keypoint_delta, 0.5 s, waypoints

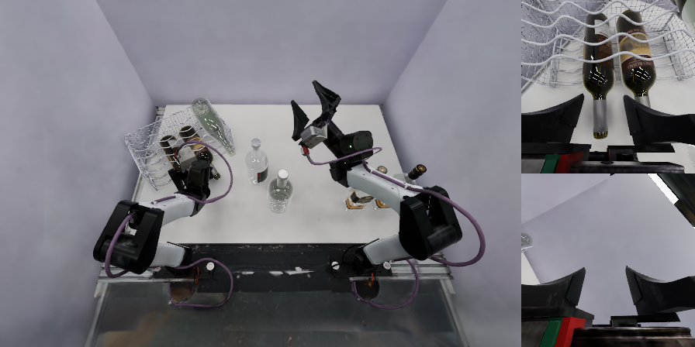R 123 450 507, -71 -50 51, 55 -83 -5, 84. L -274 786 450, -48 39 79, 86 2 51, 84. Camera 853, 0 87 50, 100 0 0

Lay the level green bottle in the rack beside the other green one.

R500500500500500500500500500 L513437473483488503491493491
